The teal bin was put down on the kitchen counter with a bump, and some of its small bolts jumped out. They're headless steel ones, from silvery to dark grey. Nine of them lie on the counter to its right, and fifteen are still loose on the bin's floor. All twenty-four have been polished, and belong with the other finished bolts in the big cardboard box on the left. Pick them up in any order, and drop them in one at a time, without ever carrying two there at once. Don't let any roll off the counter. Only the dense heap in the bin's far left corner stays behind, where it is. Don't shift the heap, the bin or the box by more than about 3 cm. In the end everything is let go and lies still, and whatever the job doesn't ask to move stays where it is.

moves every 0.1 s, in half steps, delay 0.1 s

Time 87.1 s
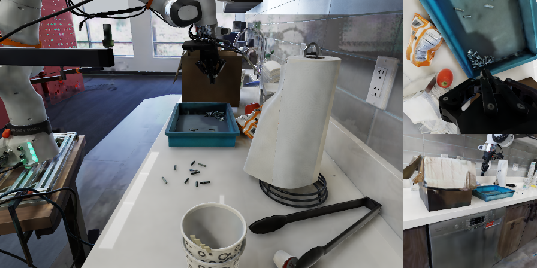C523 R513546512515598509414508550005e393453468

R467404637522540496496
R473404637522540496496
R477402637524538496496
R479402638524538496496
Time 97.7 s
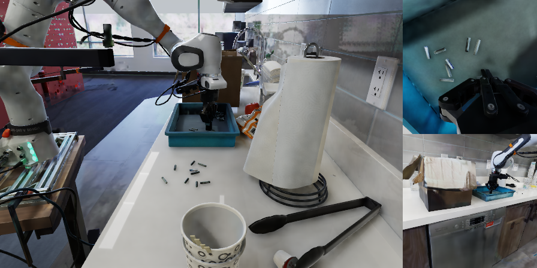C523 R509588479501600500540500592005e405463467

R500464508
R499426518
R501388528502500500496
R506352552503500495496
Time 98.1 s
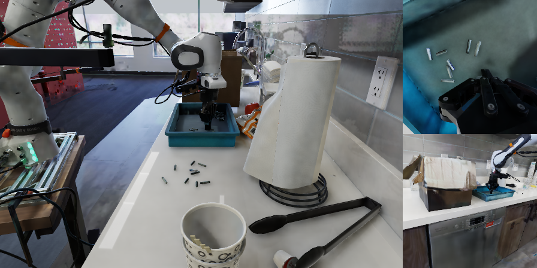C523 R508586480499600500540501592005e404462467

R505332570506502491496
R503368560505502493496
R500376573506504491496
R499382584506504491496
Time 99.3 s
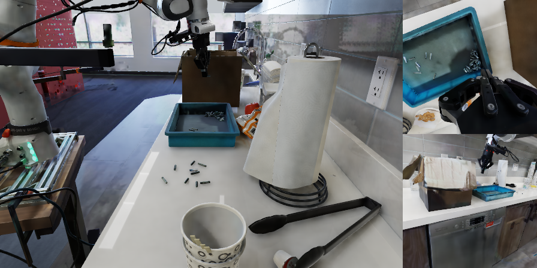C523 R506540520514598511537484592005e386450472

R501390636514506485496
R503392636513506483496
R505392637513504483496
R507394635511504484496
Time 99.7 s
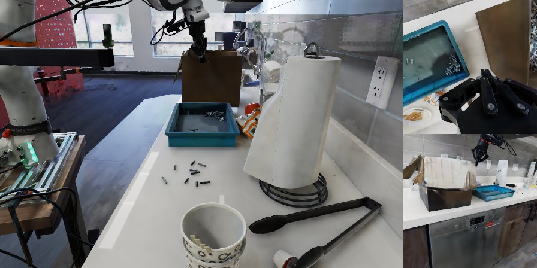C523 R503528540520597517536476590005e384449475

R511408624509506484496
R515424613507506484496
R519442600508506486496
R525456599506506489496
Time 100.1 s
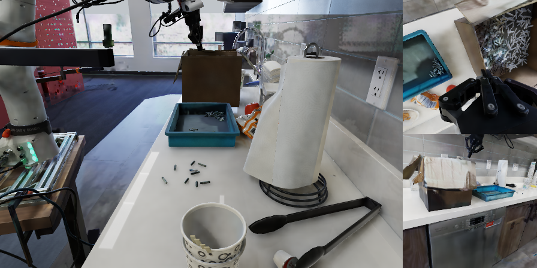C523 R500517558525594522534470589005e383449478

R528464594506506489496
R529468590506506489496
R527472580506506489496
R527472570506506489496
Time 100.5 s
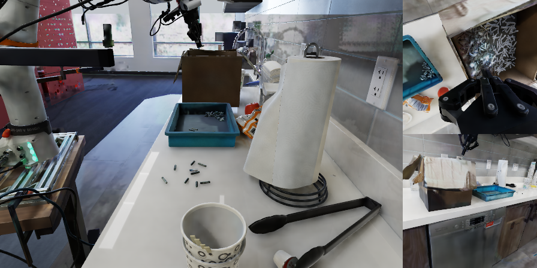C523 R500515569527593524534468588005e385451482

R527474558504506491496
R528472550504506491496
R527472544504506491496
R526474540504506491496
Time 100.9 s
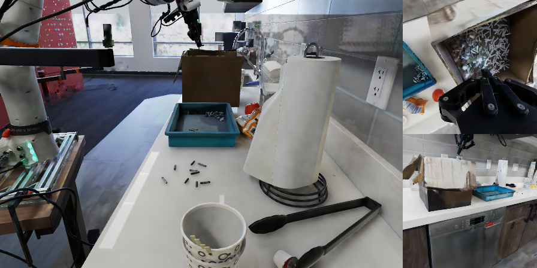C523 R500515576529593525533466588005e387453485

R523474538505506493496
R523474538505506493496
R523474538505506493496
R522474532505504493496
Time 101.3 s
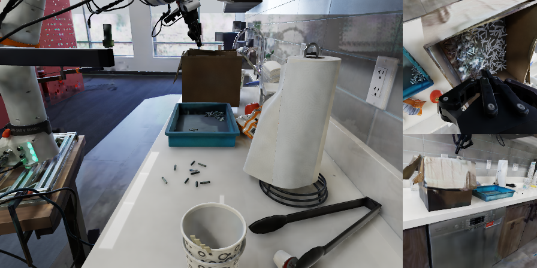C523 R500515579529592525533465588005e388454486

R521476527503504493496
R522476520503506493496
R521474516503506493496
R521474516503506493496
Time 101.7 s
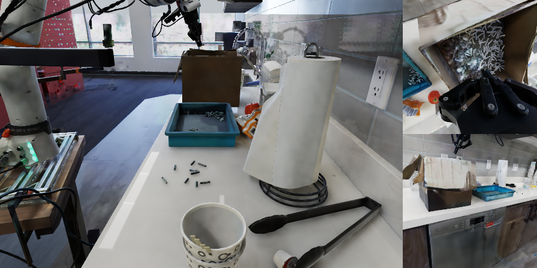C523 R500515581529592526533465588005e388455487

R521474516503506493496
R517478515503504493496
R512486512
R507494507
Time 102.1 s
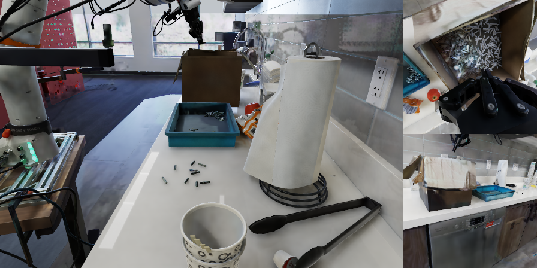C523 R502512582532591526534463587005e389456487

R505500503
hold
hold
hold
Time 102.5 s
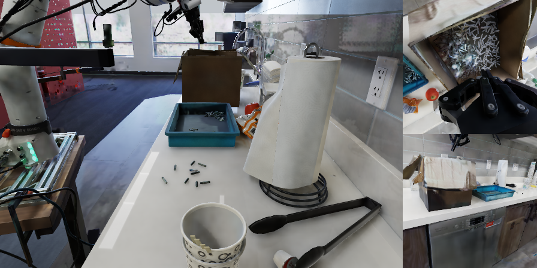C523 R503512583533591526534463586005e389456488

R497498496
R497498496
R497498496
R497498496
R497498496
R497500496
R498500490498500502516
R499500482499502504516
R503500453497504507514
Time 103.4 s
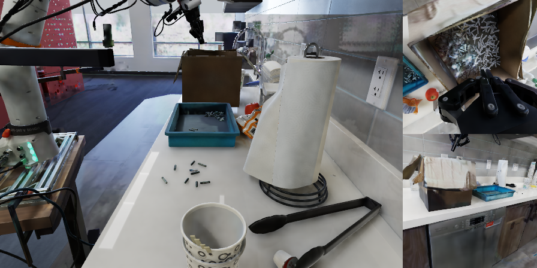C523 R503512583533591526534463586011e390456488

R506500424496506509505
R507504399496506511500
R501510386494506513500
R491514386495504515500
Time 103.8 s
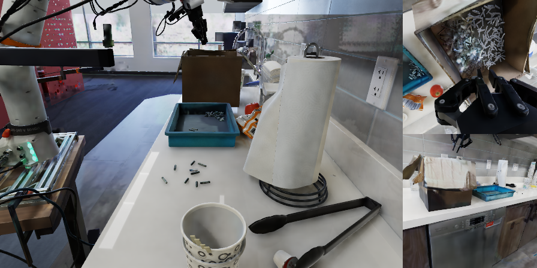C523 R507512575533591524538464585021e390456486

R485526389495502515500
R480534394497502515500
R478538396497502515500
R479544398497502515500
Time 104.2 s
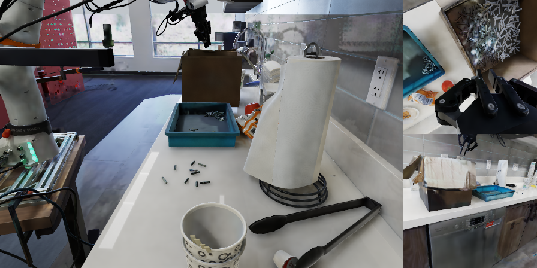C523 R510515561530593521542467585021e389453481

R482548402497504515500
R482550406497504515500
R483550408497504515500
R483550408497504515500
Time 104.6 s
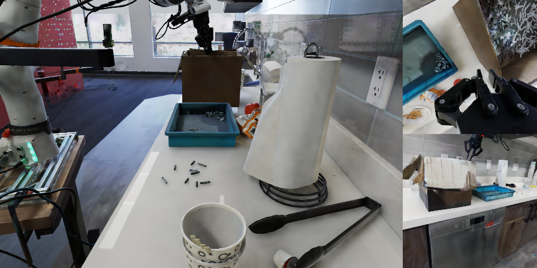C523 R511521547526595517547472584021e388452478

R483548410499504514500
R483548410499504514500
R485548409499504514500
R485546411499504514500
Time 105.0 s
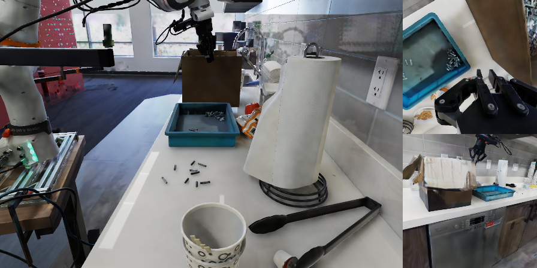C523 R513529534522597514551476582021e389452475

R485546411499504514500
R486546413499504514500
R486548415497504515500
R488550417497504515500
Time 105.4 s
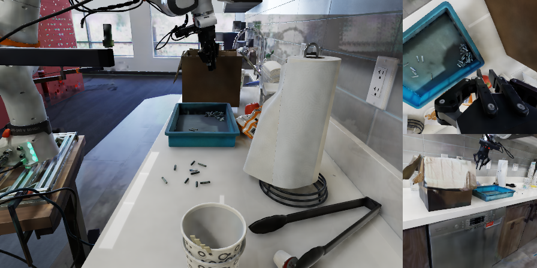C523 R514536521518598511556481581021e390452473

R490552416499504514500
R493554418499504514500
R495554418499504514500
R497556419499504514500
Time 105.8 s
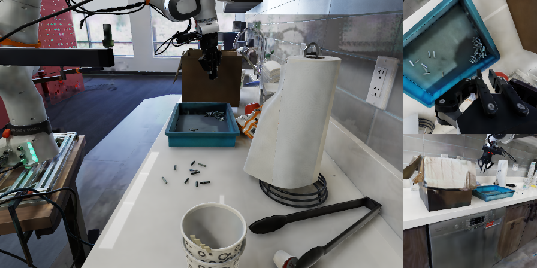C523 R515543508515599507559485579021e392453471

R497554421499504514500
R498556423499504514500
R497556421499504514500
R498556423499504514500
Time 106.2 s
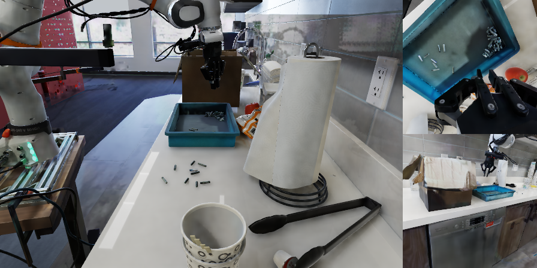C523 R516550496511599504563490577021e395454469

R498558425499504514500
R500560425500504512500
R503560428500502512500
R506566432500502510500
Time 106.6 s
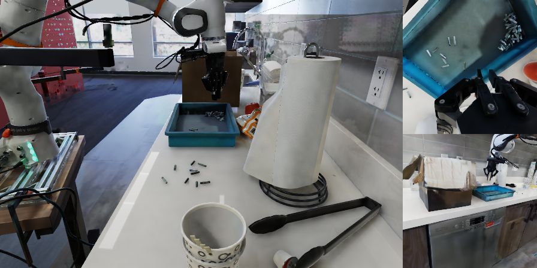C523 R516559483506600501566495575021e398457467

R507566440500502510500
R511564449501502508500
R515552461
R515546473
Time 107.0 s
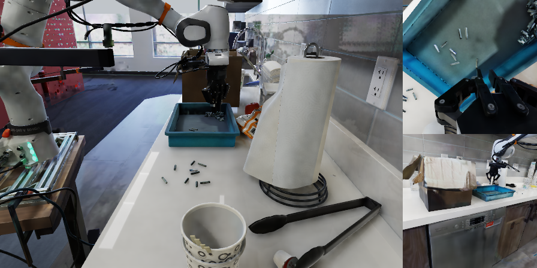C523 R516568474501600499568499573021e402460466

R515540483502500502500
R512536490
R511532494
R511528494
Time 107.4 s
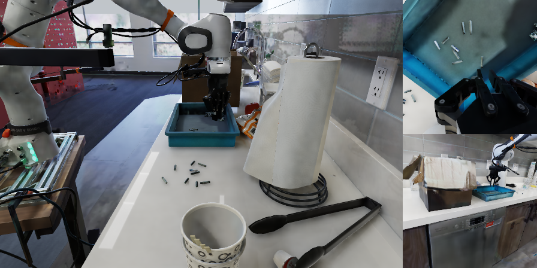C523 R517574470500600499568501573021e405462465

R511524494
R511524494
R511522492502500502500
R509522494
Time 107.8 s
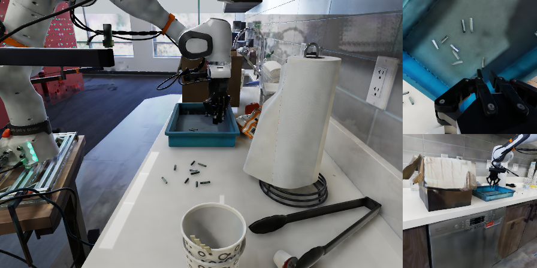C523 R517577469500600498569501573021e406463465

R509516494
R510512498
R510506498
R510504498
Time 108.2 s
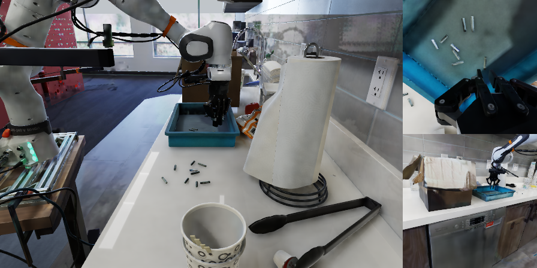C523 R517579469500600498569502573021e407464465

R510504498
R508504499
R508506499
R504504501
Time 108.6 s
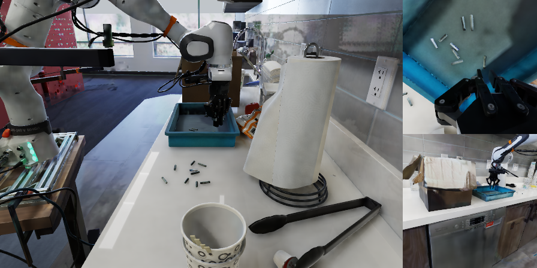C523 R518579469500600498569501573021e407465465

R502502502
hold
hold
hold
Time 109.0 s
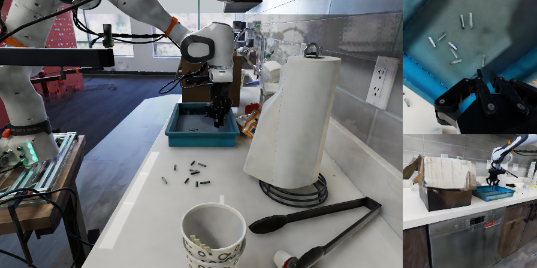C523 R518579469500600499568500573021e408465465

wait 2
R492518510
R486536521
R486546521
R488548521
R490540514
